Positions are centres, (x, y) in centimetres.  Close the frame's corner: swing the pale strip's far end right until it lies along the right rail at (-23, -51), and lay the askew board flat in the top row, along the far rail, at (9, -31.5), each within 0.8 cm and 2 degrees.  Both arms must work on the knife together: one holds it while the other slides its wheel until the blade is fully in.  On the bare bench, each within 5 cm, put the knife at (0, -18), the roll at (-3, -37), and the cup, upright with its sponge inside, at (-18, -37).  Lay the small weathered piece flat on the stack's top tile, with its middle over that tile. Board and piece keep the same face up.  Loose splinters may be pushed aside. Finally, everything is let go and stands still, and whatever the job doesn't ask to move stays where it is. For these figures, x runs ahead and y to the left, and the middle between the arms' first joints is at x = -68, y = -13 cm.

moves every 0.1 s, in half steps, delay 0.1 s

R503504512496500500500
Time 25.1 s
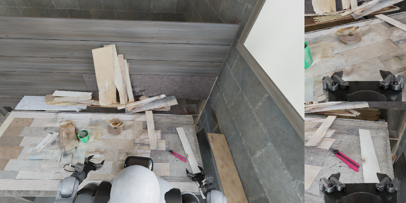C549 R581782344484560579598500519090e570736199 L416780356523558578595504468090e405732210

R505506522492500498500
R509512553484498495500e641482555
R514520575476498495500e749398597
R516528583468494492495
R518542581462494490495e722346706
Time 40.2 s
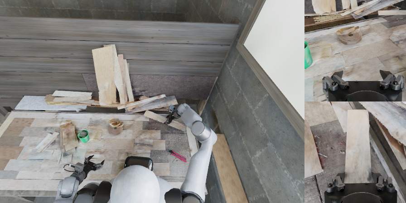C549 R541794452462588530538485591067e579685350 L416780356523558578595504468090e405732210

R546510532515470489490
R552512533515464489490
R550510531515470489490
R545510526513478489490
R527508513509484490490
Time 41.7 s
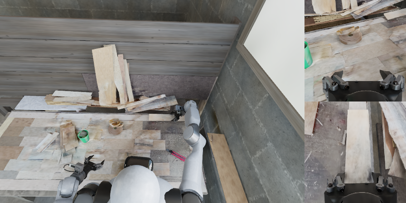C549 R553795461461587530501468595067e571702353 L416780356523558578595504468090e405732210

Re506492498
Re506490498
Re506490498
Re506490498
Re508490498
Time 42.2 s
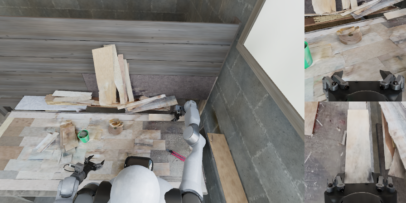C549 R553795461461587530501468595067e570702353 L416780356523558578595504468090e405732210

Re508490498
Re508490498
Re508490498
Re508490498
R504506500e502500498
R506512502e496512500
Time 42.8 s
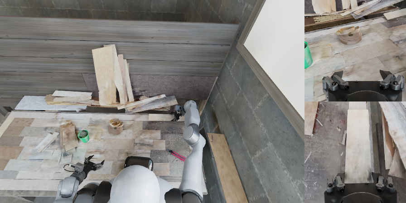C549 R553795461461587530501468595067e570703353 L416780356523558578595504468090e405732210

R508518504e488526499
R510518507502502498490e482536499
R512510507e494520498
R512504505
R506502502
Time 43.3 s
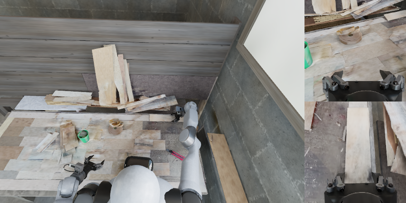C549 R555799461462587531502467595067e566711353 L416780356523558578595504468090e405732210

hold
R498500500500498502514
R498502500500498502507
hold
hold
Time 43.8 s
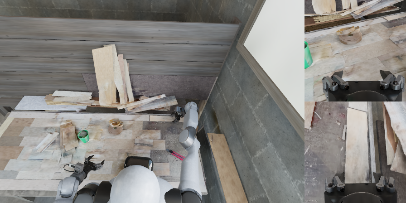C549 R556799461461587531502467594074e565712353 L416780356523558578595504468090e405732210

hold
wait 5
R512500499502500500500
R526498499
R544498496506502500500
R552498497508500500500e569448490
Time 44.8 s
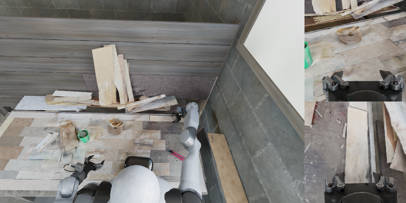C549 R558799461461586532501466594073e567711353 L416780356523558578595504468090e405732210

R554500495508502498500e573442488
R545500484502500498500
R514502493
R506500502
R498500506
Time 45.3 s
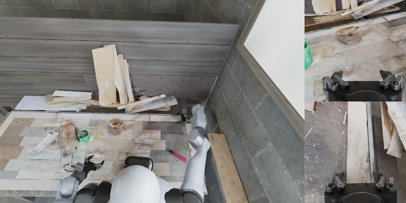C549 R568798461461584537502461592073e577706351 L416780356523558578595504468090e405732210

R496500508
R496500508
R496500508e482518501
R496500506e488512501
R498500504
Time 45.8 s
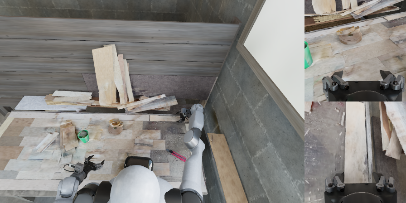C549 R567799463461584537502461592073e572712351 L416780356523558578595504468090e405732210

hold
hold
hold
hold
R503494490500500498500
R505486480
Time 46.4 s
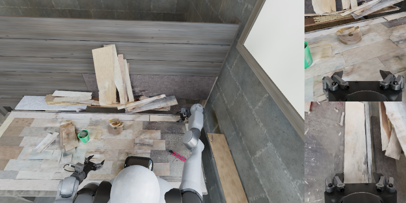C549 R567799463461584537502461592073e572710351 L416780356523558578595504468090e405732210

R531468478507506488489e597354477
R542460470507508484489e580364470
R551482473507506482477
R571506484507506480482
R585516486507508482474
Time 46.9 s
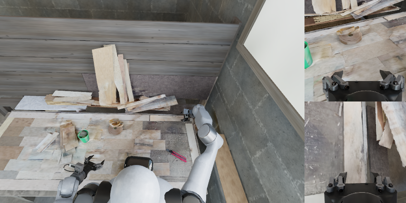C549 R578792460475585546503453588054e588686346 L416780356523558578595504468090e405732210

R587510493509510482482
R589510493509510480474
R584510494509510480482
R576510494507508482481
R566510493507508486488
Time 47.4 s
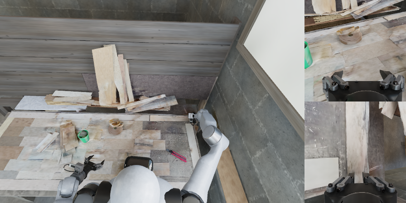C549 R600795460493583555502445583017e593683343 L416780356523558578595504468090e405732210

R546506496505506490492
R530506494500502494500
R514504497e510506495
R510502497
R506500498
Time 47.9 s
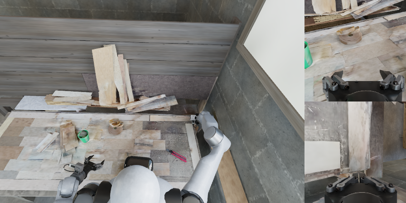C549 R608796459499582557501443582003e595684342 L416780356523558578595504468090e405732210

R504500498
R504500498
R504500498
hold
hold
hold
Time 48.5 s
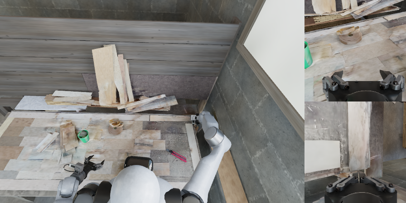C549 R608796459500582557501443582003e595685342 L416780356523558578595504468090e405732210

hold
R506508504
R512516507
R508520506
R502518504
R496510504
R494502502
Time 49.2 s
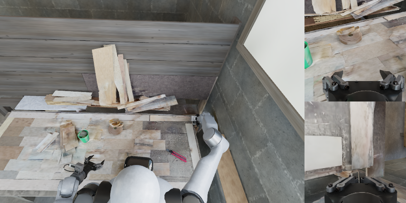C549 R610800459500582557501443582003e595688342 L416780356523558578595504468090e405732210

R490498501
R488498499
R490498499
R490498497
R490500495
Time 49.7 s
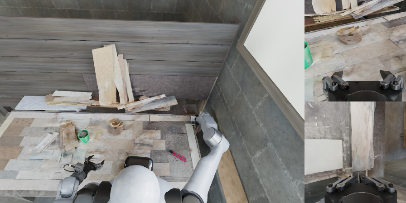C549 R608800459500582557501443582003e595687342 L416780356523558578595504468090e405732210

R490500493
R492500496
R494500496
R494500496
R496500496
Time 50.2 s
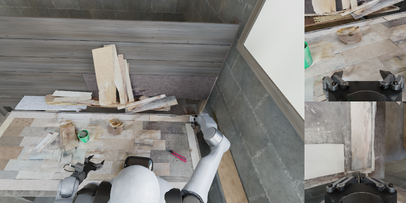C549 R606800458500582557501443582003e595686342 L416780356523558578595504468090e405732210

hold
hold
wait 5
R500488494
R501478488
R492462464498502504505
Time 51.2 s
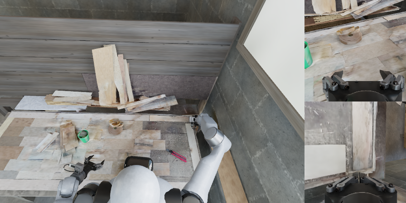C549 R606799457500582557501443582003e596683340 L416780356523558578595504468090e405732210

R481456439496504508505
R465472406489508517510
R450492379485512525509
R445502365482512529515
R441500365480512529511
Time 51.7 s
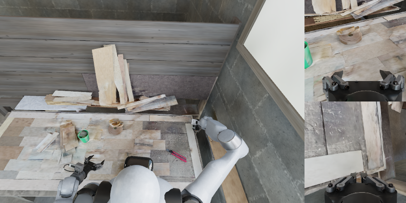C549 R602792439495585552513449585011e606670329 L416780356523558578595504468090e405732210

R443496365481512527515e563488409
R443494367483512527510e563500401
R441494371484512529515
R441494371482512529510
R447496367482514529514
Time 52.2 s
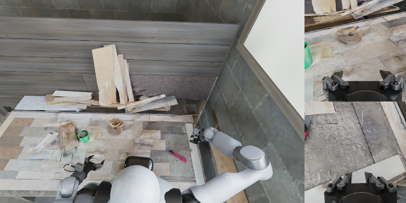C549 R588792400477590538536472589035e622667303 L416780356523558578595504468090e405732210

R447494371485512527510
R450494385485510525513
R457494402487510521508
R468494426491508516508e521562407
R471494442493506514505e514570417
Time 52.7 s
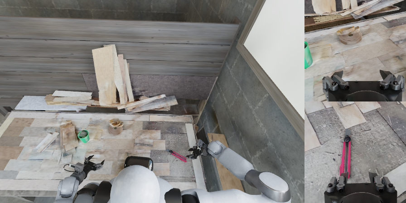C549 R578791370462588528549494587052e631676278 L416780356523558578595504468090e405732210

R480492465495504510505
R487496479498502506500
R494496492
R496498498
hold
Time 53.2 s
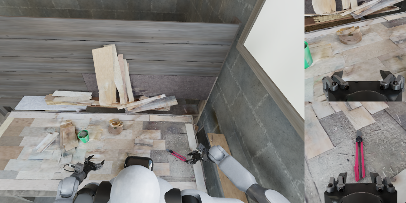C549 R574791363457586526552500585058e632686266 L416780356523558578595504468090e405732210

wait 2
R500512504
R500524506
R504544506498498500500
R500554508
R502546502
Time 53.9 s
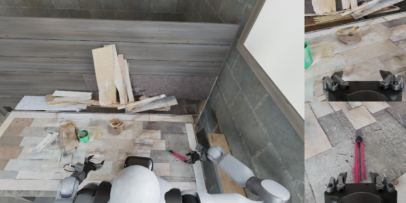C549 R573796364456586527551500586058e632680274 L416780356523558578595504468090e405732210

R500530498
R502512502
R504502504
R504500504502500498460
R502500504500500498460
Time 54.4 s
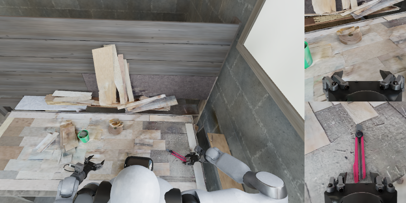C549 R573801364456586526551500586052e631677281 L416780356523558578595504468090e405732210

R500500502500500500469
R500500502500500500485
R502500500500500500485
R502500502500500500485
R502484502
R502470502
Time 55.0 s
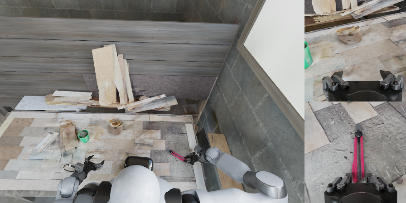C549 R573801364457586526551500586031e631677280 L416780356523558578595504468090e405732210

R498466502
R496472500
R494484498
R496494498
R496500498
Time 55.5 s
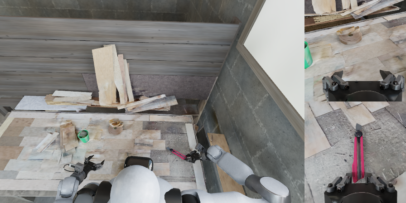C549 R573795365457586526551500586031e632678275 L416780356523558578595504468090e405732210

hold
Re500506494
Re502506494
hold
hold
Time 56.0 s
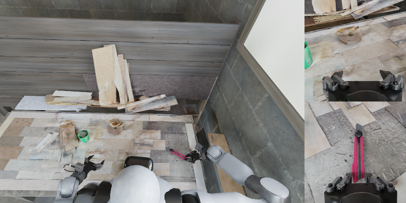C549 R573795365457586526551500586031e632679276 L416780356523558578595504468090e405732211

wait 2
R493500510 L510500509
R489498521 L521502519498500502500
R477494553502498500490 L550502543494502502494e447530551
R468494576502496500490 L573502562494504502494e430546582
R457496598500494498490 L600500581492506504489
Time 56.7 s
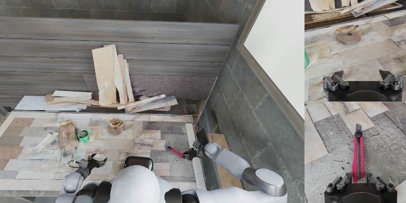C549 R568794372455586525550500587031e629675286 L421781361522561576595505469087e397735220

R452498610 L613502594490506503492
R454496606502496498490 L623512595485508509488e313446787
R461498594 L623520599483508511492e388478803
R470500577500498498490 L619520604483506513488e458496798
R475500565500496498490 L616516612483506513492e509500785
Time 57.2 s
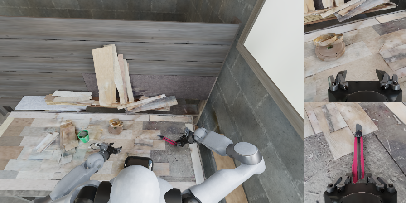C549 R555793395455586523547500588031e618671314 L448781383523568570594502466071e367733269

R472502573e467520554 L622512623485506515488e541480787
R463502586502498500490e459526562 L625510633485506515491e574474778
R452504606502496500490 L633506641485504517488e602462766
R448506617 L633502645487504517492e622448741
R452506614502498500490 L627498641489504515488e630436699
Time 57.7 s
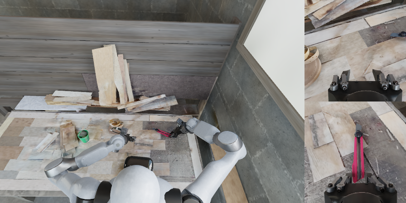C549 R544795416454586521543501590031e605675331 L476785407521578559593502463054e378733320

R461506604502498500490 L604498624491502512491
R478518577 L583508602492500508489
R487528553 L579508590492500506493e606428588
R499530524 L558506573492500506493e589428567
R499520510 L541500564496500506500
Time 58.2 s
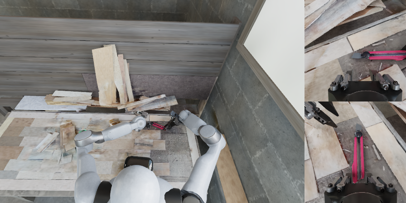C549 R536800434454586521542500591031e590684345 L504786432518585550591504459039e408718355

R504508506 L524504543
R502502506 L519504527498498504500e539462522
R500500504 L507504512e521468513
L499496510
L496500502
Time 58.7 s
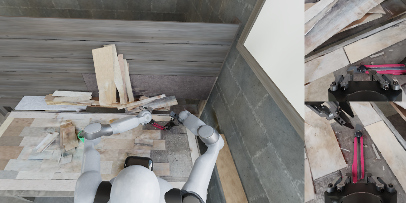C549 R536801435454586521542500591031e589686346 L510786440516586548591506460037e420709362

L500500502
hold
hold
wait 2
L508512502
L514526505
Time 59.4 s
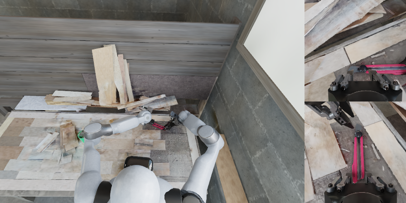C549 R536801435454586521542500591031e589686346 L510787441516586548591506460037e420709362

L516546509
L513558513e534492510
L505548510e528478509
L493528514
L500512506
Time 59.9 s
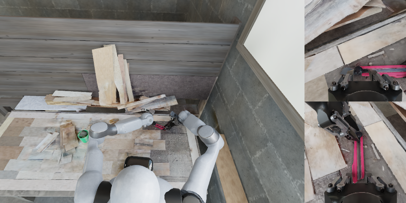C549 R536801435454586521542500591031e589686346 L514797443516586548591505460037e427708363

L508506496
L519502489e518474507
L525502487e522470509
L535502482
L543502476
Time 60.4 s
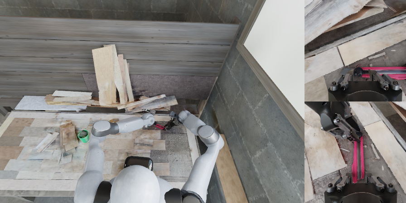C549 R536801435454586521542500591031e589686346 L515797443514586549592507461037e430705365

L550504471496504496500
L548504472
L548504472e528488503
L548504472e530486504
L539504476
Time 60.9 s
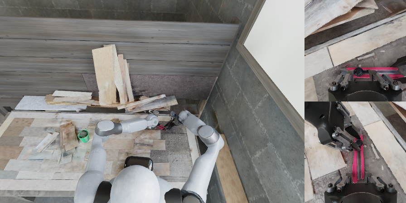C549 R536801435454586521542500591031e589686346 L522797440514586549592507461037e435704365

L533504480
L523504483
L519504485
L519504485
L519504485
L519504485
